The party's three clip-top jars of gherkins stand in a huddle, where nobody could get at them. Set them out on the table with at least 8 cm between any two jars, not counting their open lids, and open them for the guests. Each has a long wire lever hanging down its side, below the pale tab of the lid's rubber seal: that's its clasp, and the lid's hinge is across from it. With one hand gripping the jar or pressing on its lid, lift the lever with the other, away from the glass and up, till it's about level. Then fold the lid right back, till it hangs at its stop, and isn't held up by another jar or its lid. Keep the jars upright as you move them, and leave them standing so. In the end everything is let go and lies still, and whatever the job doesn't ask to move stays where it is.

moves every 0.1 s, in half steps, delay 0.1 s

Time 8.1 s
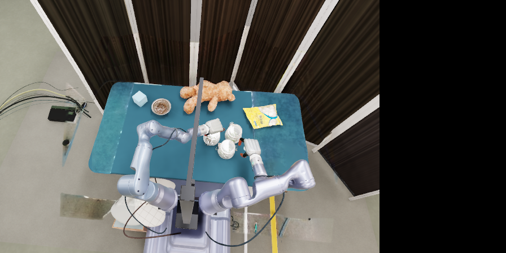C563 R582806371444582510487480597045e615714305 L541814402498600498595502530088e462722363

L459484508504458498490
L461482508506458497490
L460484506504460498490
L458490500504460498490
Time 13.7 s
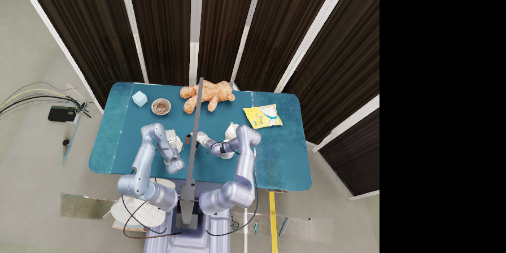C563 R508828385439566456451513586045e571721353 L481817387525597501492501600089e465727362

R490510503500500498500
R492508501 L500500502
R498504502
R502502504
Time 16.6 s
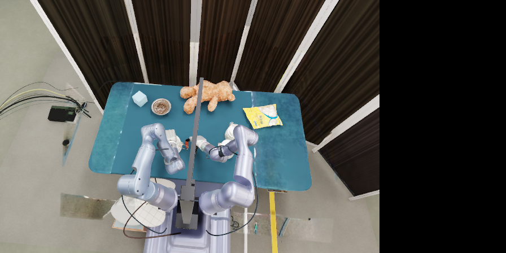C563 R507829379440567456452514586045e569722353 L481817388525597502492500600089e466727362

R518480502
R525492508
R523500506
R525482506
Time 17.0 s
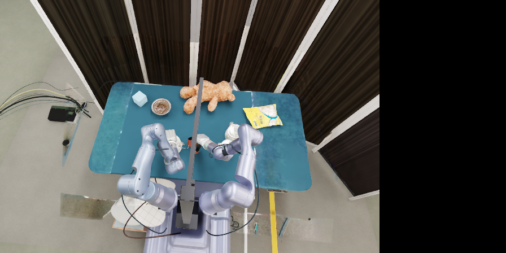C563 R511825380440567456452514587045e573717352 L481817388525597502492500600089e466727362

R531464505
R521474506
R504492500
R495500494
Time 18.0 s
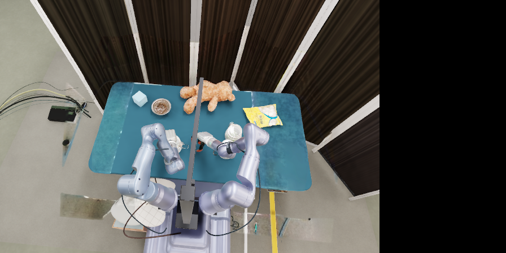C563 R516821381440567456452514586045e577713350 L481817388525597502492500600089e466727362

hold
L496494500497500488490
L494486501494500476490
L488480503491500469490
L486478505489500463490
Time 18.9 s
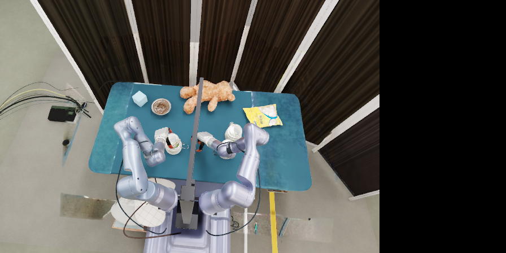C563 R516821381440567456452514586045e577713350 L478812388561579492495514599089e437714362

L480482506491500463490
L478484506491500463490
L478486506491502463490
L478488504491502463490
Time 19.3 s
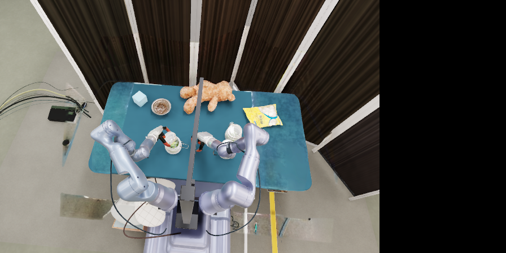C563 R516821381440567456452514586045e577713350 L475808389581558488499523597089e417710353

L478492502491502463490
L476494502491504465490
L476496500491504465490
L486498495491504467490
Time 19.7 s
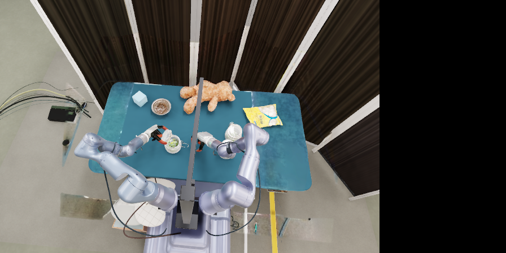C563 R516821381440567456452514586045e577713350 L470806391594530485506529596089e401714339

L487506491494504482490
R517492509499506494540 L486510499499502490490e487534471
R517492509499506494540 L492504499495502484490e505508506
R525490514501510492540 L491502495496508478490
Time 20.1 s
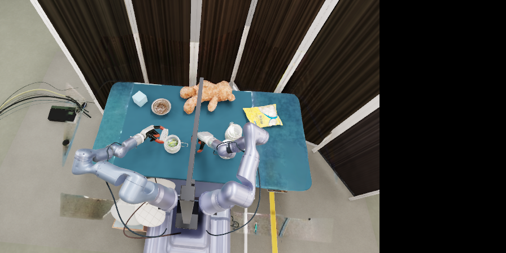C563 R517820381440568457454515587067e575710350 L467806392598512486509533594089e395725329

R544484520503516486526 L491502495497510470490
R561476533504520480513 L490502497497508466490
R542482524503512486505 L503500494498506478490
R540484521503514488500 L503502494496506476490
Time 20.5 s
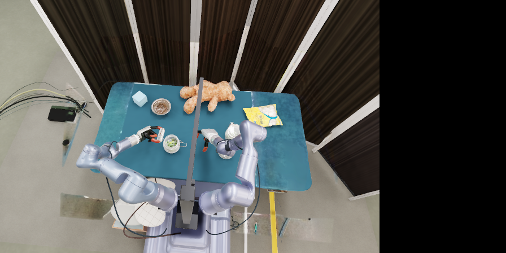C563 R525816386443574464464518592097e571703350 L463806393598492484518534592089e399729335

R554484523502518482500 L494502501491502465490
R542486520503514486500 L498504496496504478490
R542486520503514488500 L505502491496504480490
R556484523503518484500 L498504498494502476490
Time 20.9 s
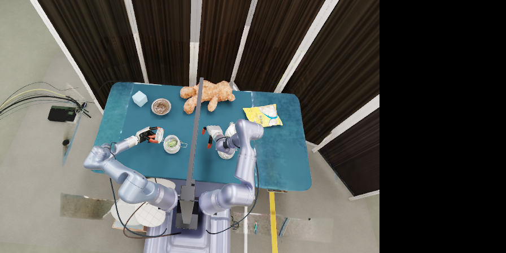C563 R534813389447580470476520595098e565697349 L460807393595474484525534591089e403739336

R544486520503514488500 L500504498497502484490
R542486520505512486500 L509500493499502492523
R556484525504518482500 L508500495500502496523
R544486522503514488500 L504500498500500498511
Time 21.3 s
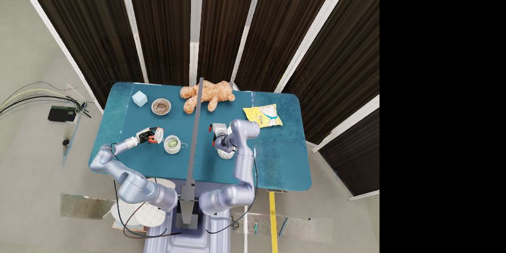C563 R543810393453585477488520597098e560693348 L460807393592465484528534590093e406746336

R544488520503514488500 L494516497509502513500
R556486521502518482500 L484526495516504527500
R542488516503514488500 L480520502510500519500
R541490514503514488500 L478516504512500519500
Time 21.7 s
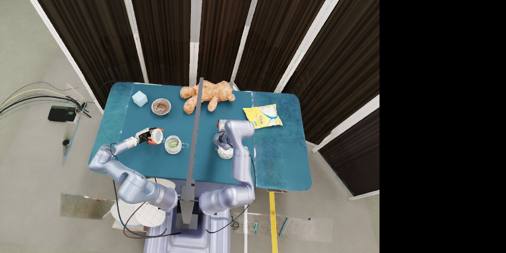C563 R553807398460590484501518598098e554691347 L459811392595477479527530591098e405744336

R558488519502518482500 L474522502519504528500
R564484524504522478500 L466530507521504532500
R562486523502524480500 L469536509521502532500
R556488519502524480500 L477542508519502530500
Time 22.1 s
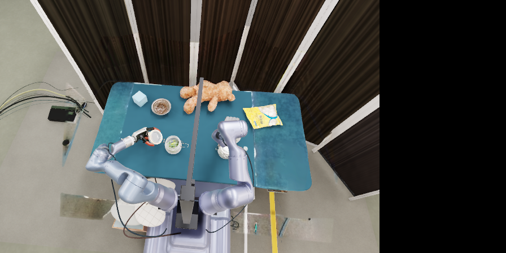C563 R564805402471595490516516597098e548692347 L453816393597500474525522594098e403742335

R554490517504524480500 L481544508519502530500
R545496514504522480500 L486542505521502530500
R545498514504522480500 L492540503519502530500
R535506509504524480500 L491534507519502530500
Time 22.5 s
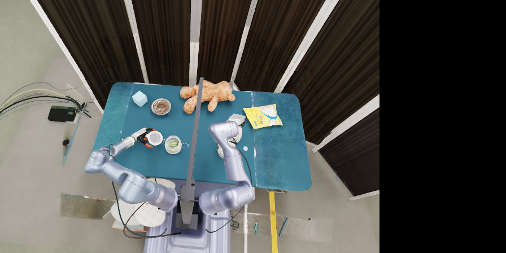C563 R574803405484599495533510594098e540697349 L450825394592528473525512596099e402742333

R527510506504524480500 L487528509519502528500
R512510501503514488500 L489516507509500515500
R506508497501508494500 L486500505505498508500
R506506497500506496500 L484494505507500509500
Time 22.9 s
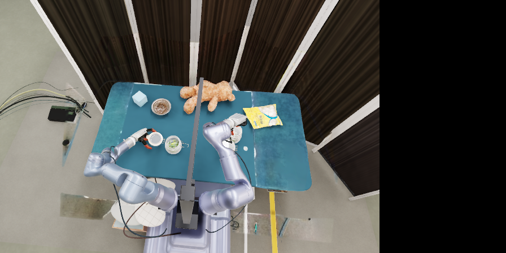C563 R578804407495600499545503589098e536705350 L448830395585546475525506597099e400741330

R504506498500504496500 L482490506505500510500
R504504498502504496500 L484492505505500510500e494484501
R504504498502504496500 L484494505505500508500
R504504500500504496500 L486494505505500508500
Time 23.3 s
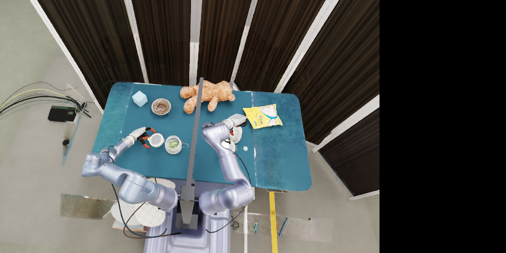C563 R579805406497600499548502588098e535708351 L445828396582553477526503597099e398739329

R504506500500504496500 L488494505505500508500
R504504498 L490496503
R504502498 L492500501
hold
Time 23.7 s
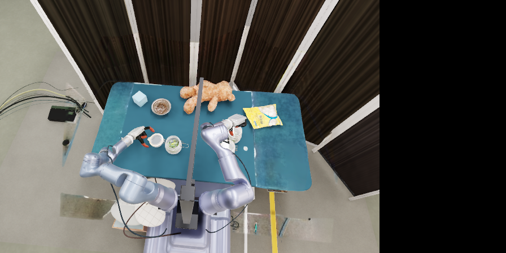C563 R579806407499600500549501587098e534710351 L443827397580556478526502597099e397737328

hold
hold
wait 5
R500522500
R500542500
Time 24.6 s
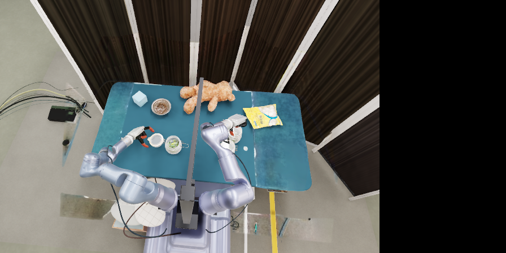C563 R579807407500600500550500587098e534711351 L443827397580556478525502597099e397737328

R498546496
R500536498
R500524500500500500495
R500514500500500500495
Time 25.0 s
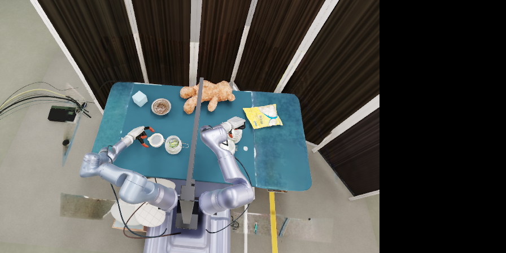C563 R579814406499600500550501587098e534718352 L443827397580556478525502597099e397737328

R500506500500500500467
R500502500500500500468
R500500500500500500482
R500500500500500500482
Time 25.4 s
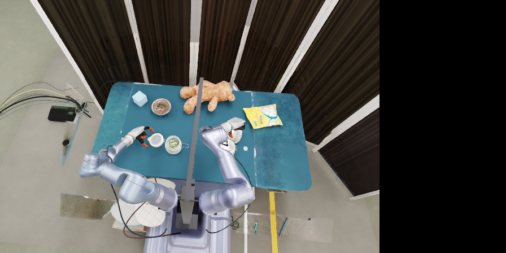C563 R579816406499600499550501587089e534719352 L443827397580556478525502597099e397737328

R500500500500500500482
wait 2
R498488502500498500490
R496474504500496500490
R487470515502486498490
R482468528504476498490
R473480531502466498490
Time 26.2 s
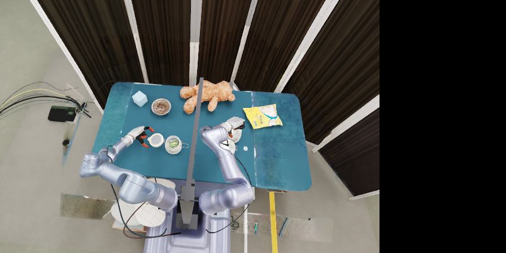C563 R577813407499600499544502590089e534716352 L443827397580556478525502597099e397737328

R469486533502462498490
R462490529500462498490
R464488527502462496490
R462488525504462496490
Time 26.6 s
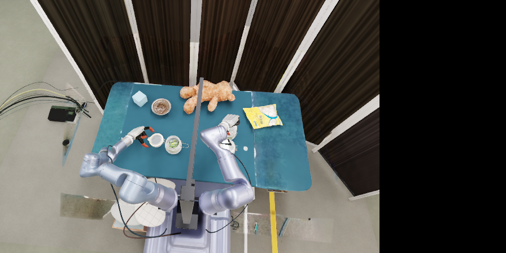C563 R571813411498600498523502597089e533712351 L443827397580556478525502597099e397737328

R460488524502460496490
R460486524502460498490
R462486525504462498490
R464488523504464496490
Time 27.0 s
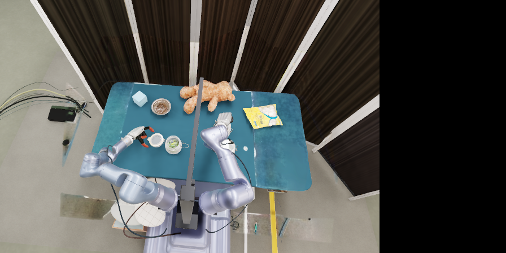C563 R560813414499600498492502600089e534710351 L443827397580556478525502597099e397737328

R464488521504462498490
R464486521504462498490
R466488521504464498490
R462488521504464500490 L490484501506504501500
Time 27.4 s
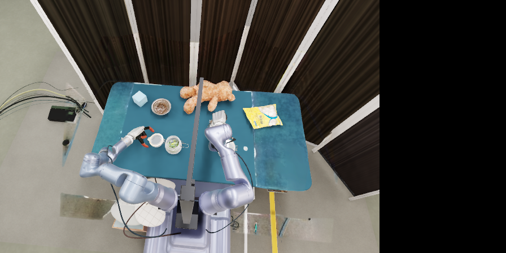C563 R552813417500600497466502594089e539710352 L443827397580556478525502597099e397737328

R464488521504462500490 L478466502512506501500
R462488523504462500490 L497452512514506503500
R460488524504464500490 L520450520512504503500
R462490521504468500490 L545450528508504501500
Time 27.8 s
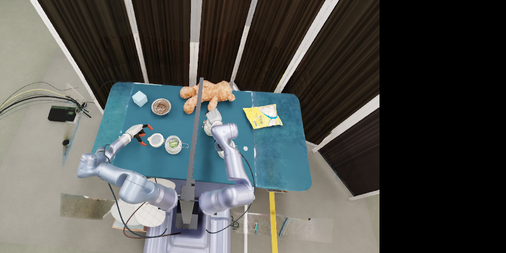C563 R545813419500600498445502583089e544710353 L441822398578560479529496596099e396734327

R468492519504472498490 L549462528506504503500
R481492514504484498490 L540476521
R487502511502490500490 L544484520502502500460
R487512511502490502490 L556490525504502504460
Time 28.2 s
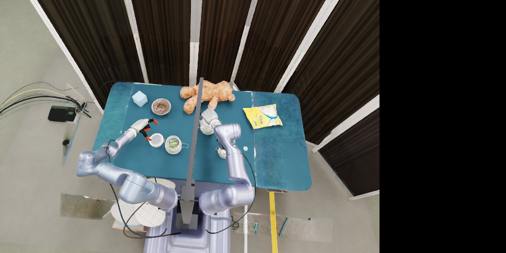C563 R538813422501600498430502571089e548711354 L450813404576562481532491594090e395732328

R491510509502492500490 L552488517504502498468
R495510507 L552494515500500496486
R497510508 L558500523
R499506506 L556494515500502496500
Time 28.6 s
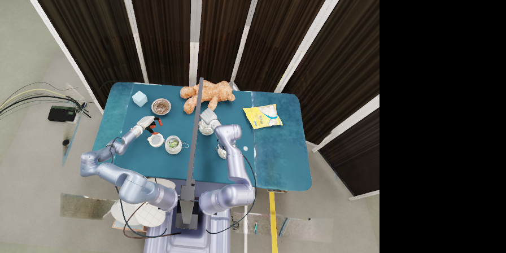C563 R536816423501600499427502568089e549715355 L460812408574565482533489594046e397735328

R500502502502500500522 L554500515
R500500498500500500522 L562506523500500502500
R500500498498502500509 L556502515
R500494500507512491500 L557502509491498491500e524498540
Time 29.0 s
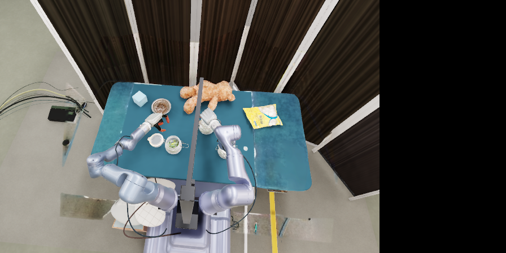C563 R536816423501600500427501568097e548716355 L471812413572567482534488593046e401743330

R498490500515520483500 L558512521494500503500e534472571
R491494495509514489500 L550500520
R494496497509516487500 L548506518
R500498500514522481500 L554518521496500502500
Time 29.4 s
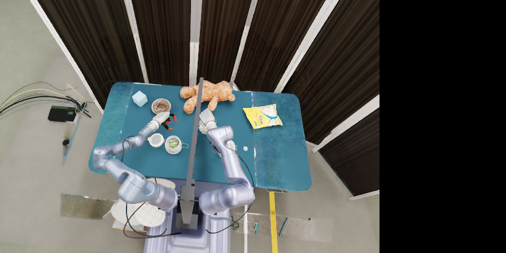C563 R537815423512599507435503576097e539717353 L481814416573566480534491594046e407742339

R490500497509516489500 L551512513e542488548
R496502496511516489500 L551514513494500501500
R500502500514522481500 L554524521492500505500
R493506495509516487500 L549514514
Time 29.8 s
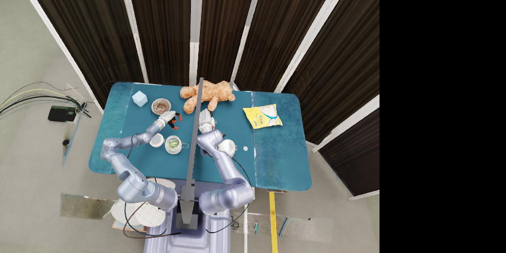C563 R537815423526596513446503584097e529722350 L490817419571566477534495594046e416740348

R494504497511516489500 L551522506494500503500
R500502500515520483500 L553532509492498505500
R493506495509516489500 L553520505492500501500
R497504494504508498464 L541520504492500503500
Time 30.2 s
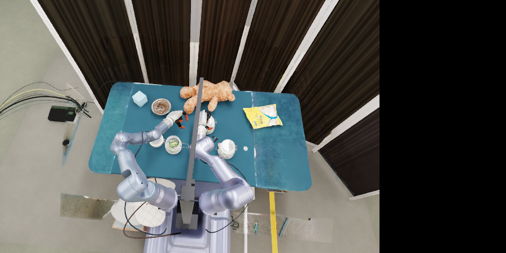C563 R536816423538591517456501590097e521730346 L500822422570567475533500594046e427740355

R498500500502502502464 L535524505492500505500
R498500500500500500482 L538520499492502503500
R498500500500500500482 L532518497494502501500
R500500500500500500482 L520512498
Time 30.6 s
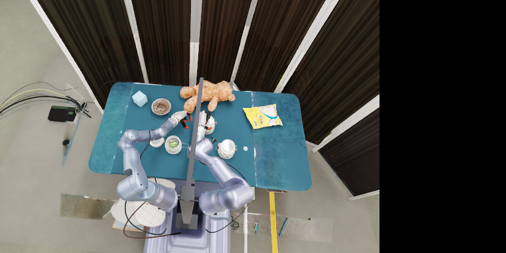C563 R536816423539590517458500591089e520732345 L506826423569567472533506594046e436740358

L518512496494500501500
R500502500 L518510498492500503500
L518508498494500503500
Re511500507 L518510496494500503500
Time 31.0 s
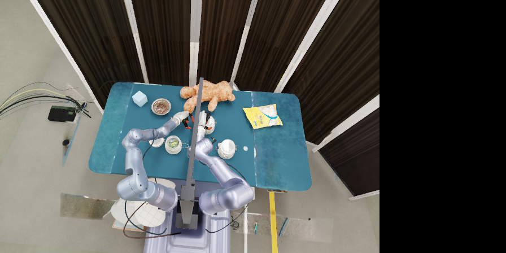C563 R536816423539590518458500591089e520732345 L509828423568567469533510594046e441739359

Re513500507 L516510497494500503500
R500502500 L518508496494500501500
L512506497
L506504495
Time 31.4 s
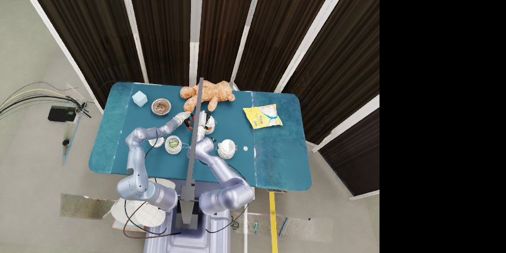C563 R536816423539590518458500591089e521733345 L511829423567566467532514594046e445738360

L504502498
hold
hold
L504502498
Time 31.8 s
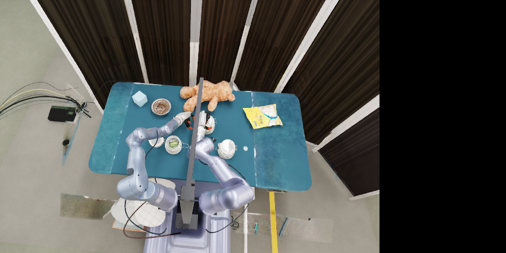C563 R535816423539590518458500591089e521733346 L512829423568566467532514594046e445739360

hold
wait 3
L516522499
L532542499
L534536481
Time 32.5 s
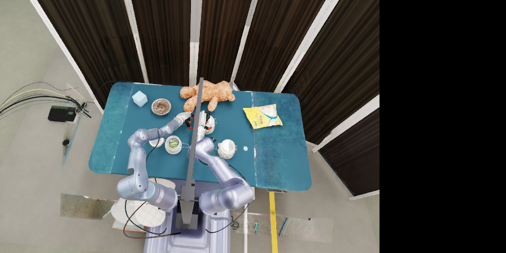C563 R535816423539590518458500591089e521733346 L513832424567567468531513594046e447741360

L526518472
L508502479
L500500480
L496496482
